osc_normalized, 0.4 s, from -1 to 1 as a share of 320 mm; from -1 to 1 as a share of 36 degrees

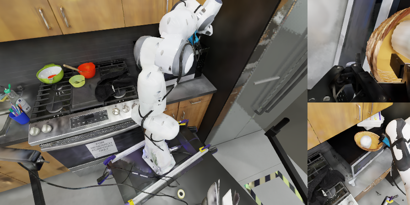R 471 353 545, -6 42 -91, -10 90 42, 52. Camera -222 -354 1039, 36 57 -74, 85 -53 0

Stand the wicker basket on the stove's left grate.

[-0.003, 0.019, -0.038, 0.000, 0.000, 0.000, -0.18]
